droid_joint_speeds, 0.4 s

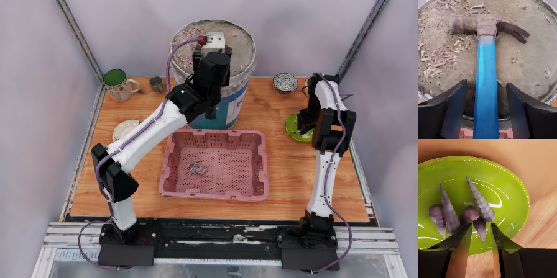R joints -8 145 127 -80 9 70, 439 -363 21, -16 -14 -98, -96 -20 18, 26. L joints -47 105 112 -25 -44 -12, 427 18 385, 97 -1 -22, -2 -100 -1, 52. Camera -175 5 968, 51 3 -86, 2 -100 -2

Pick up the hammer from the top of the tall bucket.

[0.00, -0.01, 0.00, 0.00, 0.00, 0.01, 1.00, 0.00, 0.00, 0.00, 0.00, 0.00, 0.01, 0.88]
